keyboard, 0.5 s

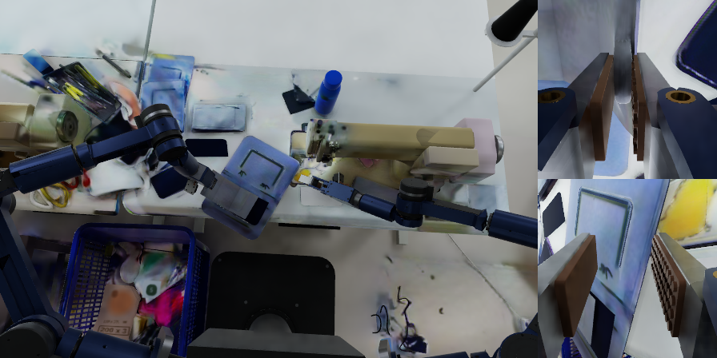R 118 1104 292, -68 59 44, 61 78 -11, 30. L -174 1055 275, 7 100 5, -89 3 46, 8. Camera 1174, 0 97 26, 100 0 0

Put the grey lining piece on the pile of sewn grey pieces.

R> z2 L> d4 r22 s2 i1 q1 l2 x6
